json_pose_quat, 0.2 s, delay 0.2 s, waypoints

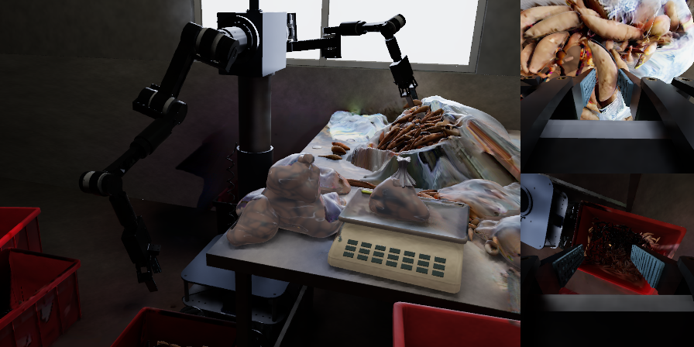R 17 -773 -128, 13 25 -96, 37 -91 -19, 68. L 668 383 240, 40 24 -89, 34 86 38, 33. Base. Camera 711 -1778 641, -32 88 -34, 94 34 0
{"right": {"position": [0.017, -0.773, -0.128], "rotation": [0.113, -0.973, -0.181, -0.088], "gripper": 0.068}, "left": {"position": [0.668, 0.383, 0.240], "rotation": [0.172, 0.208, 0.949, 0.164], "gripper": 0.033}, "base": [0.000, 0.000, 0.000]}

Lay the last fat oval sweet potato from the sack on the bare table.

{"right": {"position": [0.017, -0.774, -0.129], "rotation": [0.109, -0.974, -0.178, -0.092], "gripper": 0.070}, "left": {"position": [0.669, 0.385, 0.249], "rotation": [0.172, 0.208, 0.949, 0.165], "gripper": 0.028}}
